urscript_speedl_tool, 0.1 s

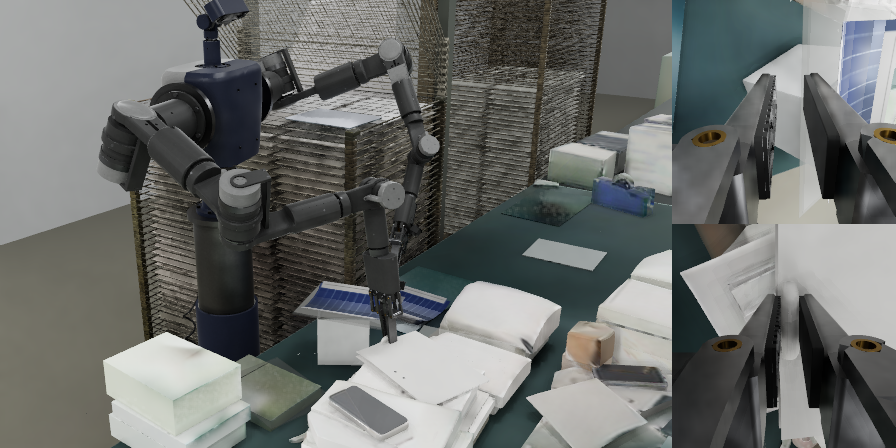R 121 798 1458, 14 99 -10, 56 -16 -81, 9. L 153 772 1789, -23 71 -66, -25 -70 -67, 14. Camera 951, 0 34 94, 100 0 0

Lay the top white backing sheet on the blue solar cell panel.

speedl(in_tool([-0.041, 0.011, -0.001, 0.00, 0.02, -0.23]), a=5) # right
rq_move(255) # right
speedl(in_tool([0.000, 0.000, 0.000, 0.00, 0.00, 0.00]), a=5) # left
rq_move(202) # left
